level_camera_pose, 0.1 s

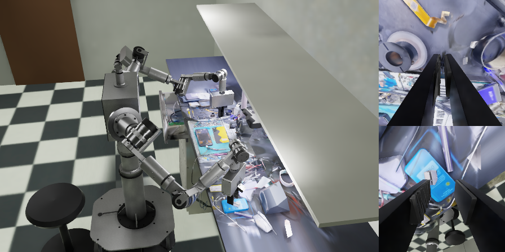R 194 1153 1114, 3 100 -2, -54 0 -84, 37. L 200 1213 1891, 0 100 0, 97 0 26, 6. Camera 1218, 0 56 83, 100 0 0
R548788528503600498446500416037 L550803723500600500597500526006

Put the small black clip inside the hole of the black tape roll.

R548788528503600498446500416036 L550803723500600500597500526001
